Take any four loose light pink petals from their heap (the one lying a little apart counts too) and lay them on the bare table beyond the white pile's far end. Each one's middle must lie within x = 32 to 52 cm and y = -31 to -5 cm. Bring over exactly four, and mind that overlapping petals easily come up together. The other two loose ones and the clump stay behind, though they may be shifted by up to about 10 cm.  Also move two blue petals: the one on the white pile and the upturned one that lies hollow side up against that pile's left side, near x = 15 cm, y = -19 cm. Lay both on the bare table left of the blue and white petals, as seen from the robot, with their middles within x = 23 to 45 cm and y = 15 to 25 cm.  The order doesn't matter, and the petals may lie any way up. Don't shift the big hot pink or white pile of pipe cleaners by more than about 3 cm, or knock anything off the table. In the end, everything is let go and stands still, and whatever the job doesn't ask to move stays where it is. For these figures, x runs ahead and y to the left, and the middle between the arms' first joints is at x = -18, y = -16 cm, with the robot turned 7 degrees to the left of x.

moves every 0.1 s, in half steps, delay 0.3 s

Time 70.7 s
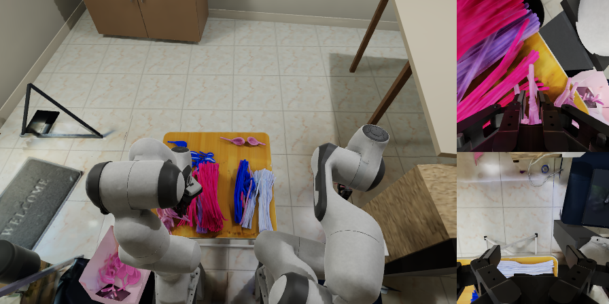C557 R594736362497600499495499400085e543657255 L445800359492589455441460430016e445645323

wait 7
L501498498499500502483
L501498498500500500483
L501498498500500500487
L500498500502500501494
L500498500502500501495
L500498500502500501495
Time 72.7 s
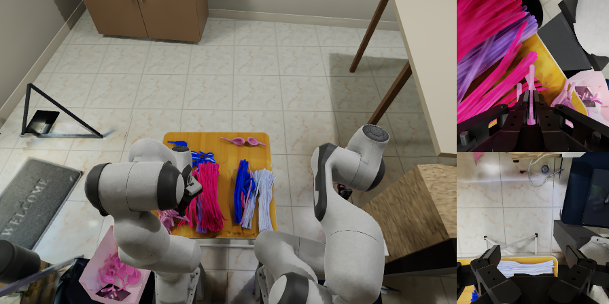C557 R594736362497600499495499400085e543657255 L445798359492589455440459431004e444645321

L502460512
L501482503
L501496498
hold
hold
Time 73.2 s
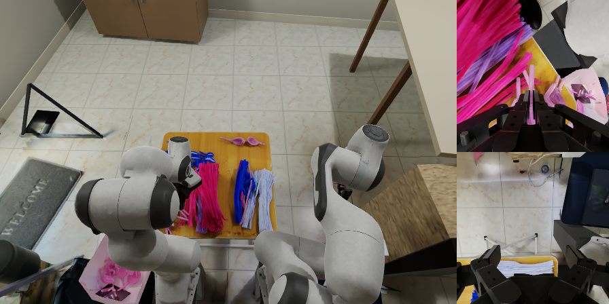C557 R594736362497600499495499400085e543657255 L446787362492589456440460430004e443643310

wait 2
L505486504
L510472508501500498496
L527442524502498494496
L543414539504498491496
L577400566506496485496
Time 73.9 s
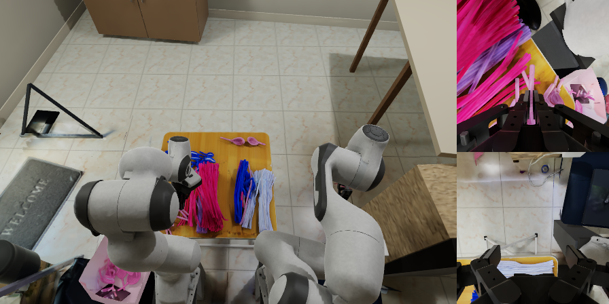C557 R594736362497600499495499400085e543657255 L446786362492589455440459431004e443643308

L606398586507496481496
L631422602508496480496
L643448611506496479496
L649478618504494480496
L647502622500494478496
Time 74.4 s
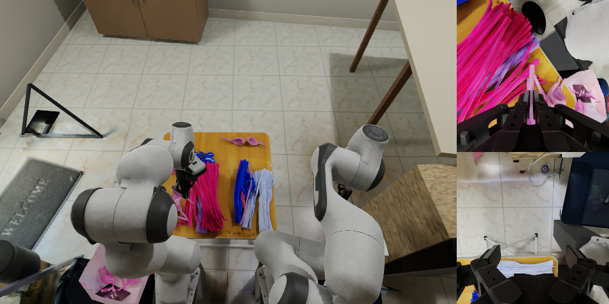C557 R594736362497600499495499400085e543657255 L454772371496591458439464429004e443643305

L648518626497494480496
L647526632499494480496
L649528640502492479496
L652528643504492480496
L651526645504492478496
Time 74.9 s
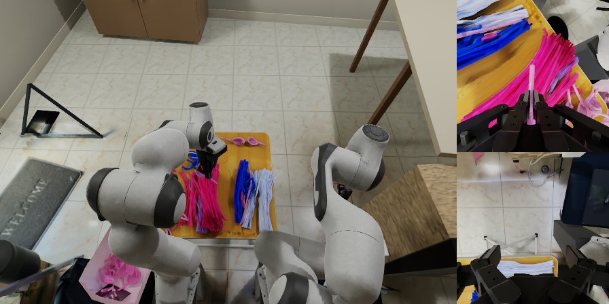C557 R594736362497600499495499400085e543657255 L479766390506592462437474427004e448644317

L653526646506492479496
L650534647506492479496
L650542647506492479496
L644568640506492479496
L638592635506492479496
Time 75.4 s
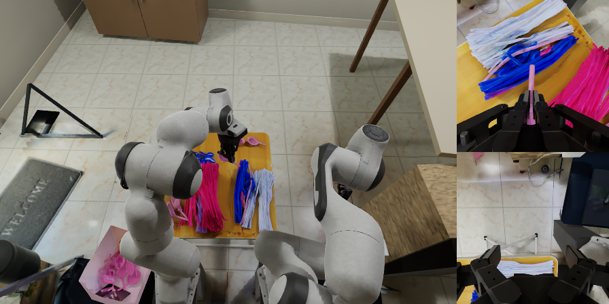C557 R594736362497600499495499400085e543657255 L504768412516592464436482425004e456652337

L614616613506492479496
L593630596506492481496
L568626573505494483496
L550612559507496483496
L537586547508496486496
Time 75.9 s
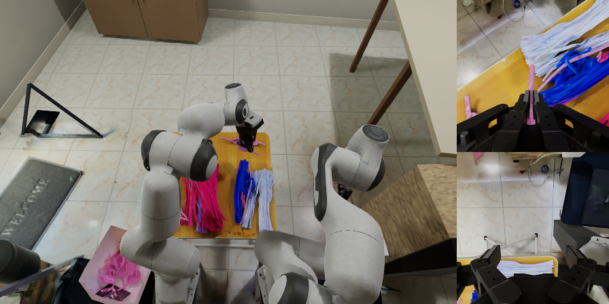C557 R594736362497600499495499400085e543657255 L525781431525591468437490423004e464666356

L529564540507498488496
L523540533506498490496
L520526532506498490496
L519516529508498490496
L517510526508498490496
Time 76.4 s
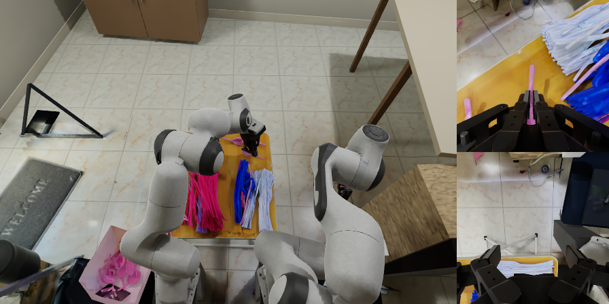C557 R594736362497600499495499400085e543657255 L531799436529590468438492422004e467678366

L516508526506498490496
L514506523506500491496
L514506523506500491496
L513508522506500491496
L511508520505498493496
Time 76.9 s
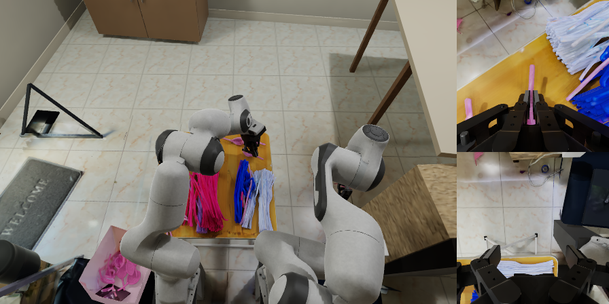C557 R594736362497600499495499400085e543657255 L532801437530590468438493422004e468680367

L506508513
L503504508
L500500504
hold
hold
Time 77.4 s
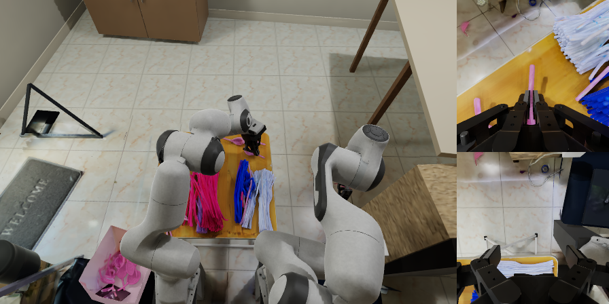C557 R594736362497600499495499400085e543657255 L533802439533590470438497421004e468681367

hold
L496500499
L497500497
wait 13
L498498499500500500540
L498496499500500500540
L498496499500500500540
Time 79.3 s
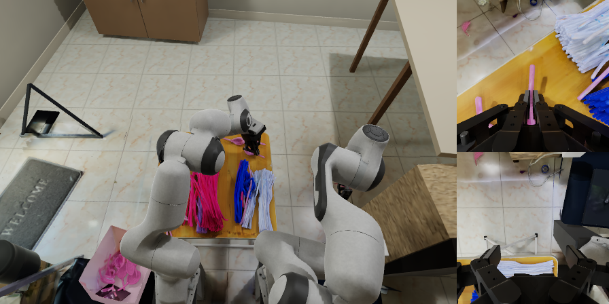C557 R594736362498600499495499400085e543657255 L533802439534590471438497421004e468682368

L500496500500500500531
L498480499500500500522
L497464497500500500513
L490428492499506502500
L482398486498510506500
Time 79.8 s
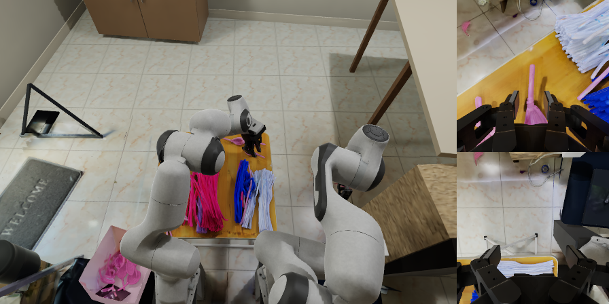C557 R594736362498600499495499400085e543657255 L533802440534590471438497421042e468681367

L455370467497518512500
L429354452498524516500
L391372428498528521500
L365394411497530523500
L343432396497532523500
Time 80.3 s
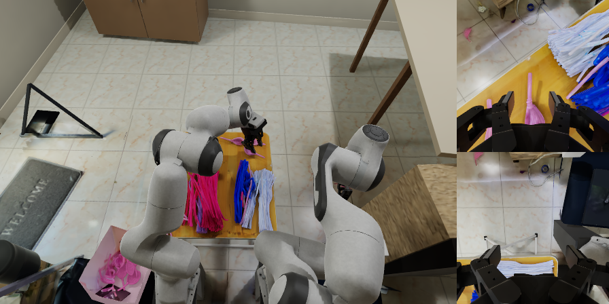C557 R594736362498600499495499400085e543657255 L532787438532590469435497424046e466674363

L332462387496532522500
L327480383496532520500
L326488380498532521500
L328488381498532521500
L330484382498532521500
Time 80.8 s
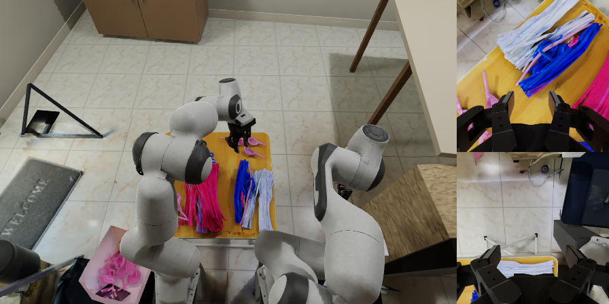C557 R594736362498600499495499400085e543657255 L510770424516592464423489437046e459659348

L333482383498532521500
L333480385498532521500
L335492386500534522500
L334502388500534522500
L343534396501534520500
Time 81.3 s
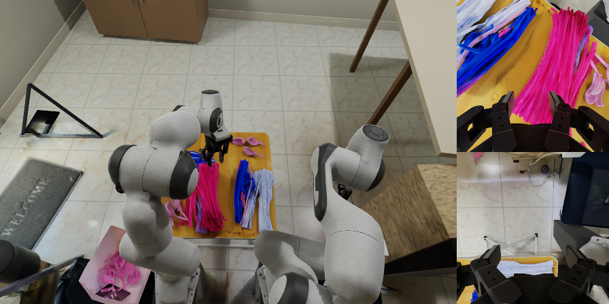C557 R594736362498600499495499400085e543657255 L480769405500592461415480452046e451649332

L352564406503532520500
L384586430504530517500
L411596449502528516500
L440586472504524512500
L457574489502520512500
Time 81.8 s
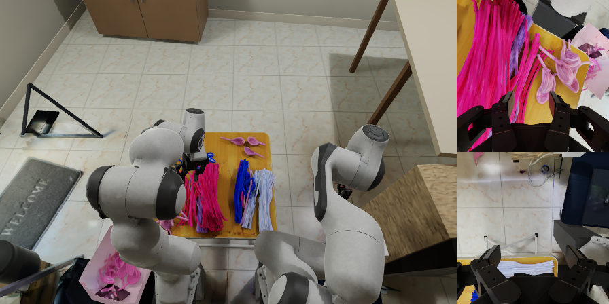C557 R594736362498600499495499400085e543657255 L452774385483590461410469468046e446644318

L470554505503514510500
L476540512501510507500
L480526518503508508500
L482516519504506506500
L484510519504504506500
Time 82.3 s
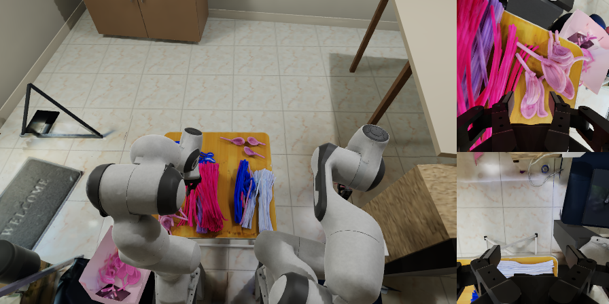C557 R594736362498600499495499400085e543657255 L443788377475589463409465478046e446645320

L484508517504504506500
L484506517504504506500
L484506517504504506500
L488506514
L494506510
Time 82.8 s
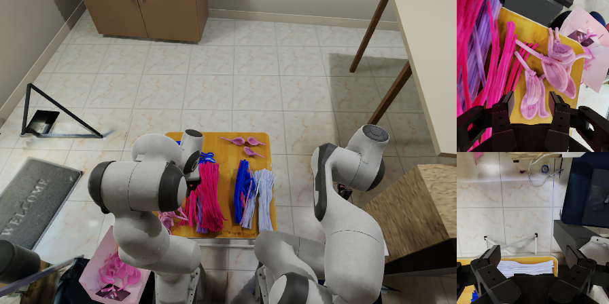C557 R594736362498600499495499400085e543657255 L442789377473589464409465480046e446645322

L500504506
L504502506
L504500506
L502498505
L500498504
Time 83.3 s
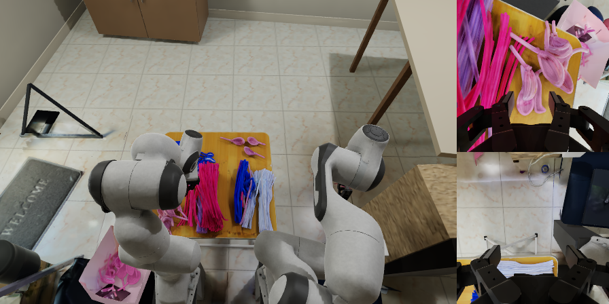C557 R594736362498600499495499400085e543657255 L440790378471589465409463480046e446645323

hold
hold
hold
hold
hold
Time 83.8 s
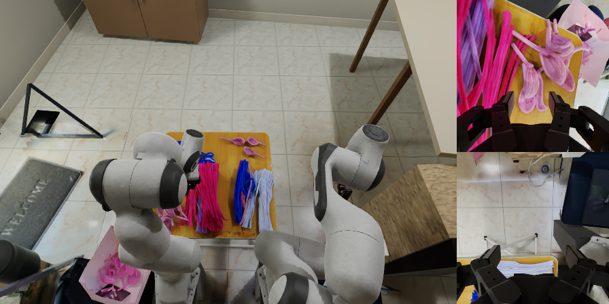C557 R594736362498600499495499400085e543657255 L441790379471589465409463480046e446645323

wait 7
L501500487501488496500
L503502477506476491500
L506506453514450482500
L512508434523428470500
L511506429528420468500
L509502428530422469500
L510496444527440476500
L511494457525454482500
L512494475520472489500
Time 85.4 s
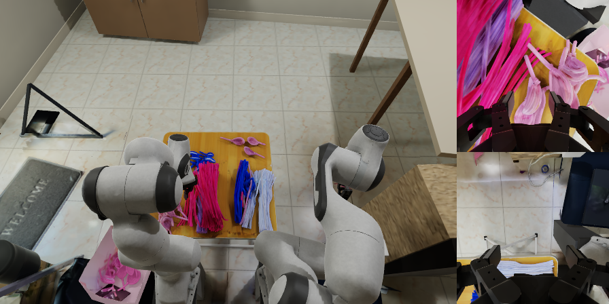C557 R594736362498600499495499400085e543657255 L442793372493593464418474449046e443644318

L512494487514482493500
L510496496510490496500
L509498499510492496500
L508500501508492497500
L509500499508492497500
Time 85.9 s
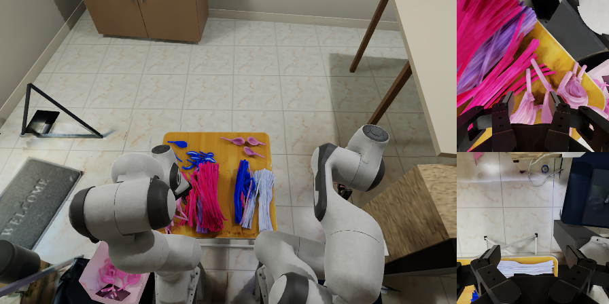C557 R594736362498600499495499400085e543657255 L442793365507596472429485431046e441643308

L507498499508494497500
L505498498505496498500
L503498499
L504498500
hold
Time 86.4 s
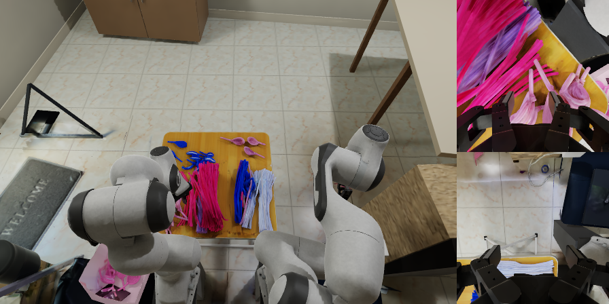C557 R594736362498600499495499400085e543657255 L443793366509596475431487428046e441643306

hold
hold
hold
hold
hold
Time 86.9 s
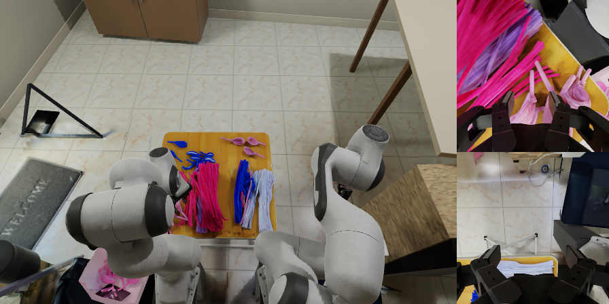C557 R594736362498600499495499400085e543657255 L444792365509597476432489428046e441643304

L500520496500502500471
L501538492500504500471
L503556486498504499474
L505568483496506500484
L502562484496506500493
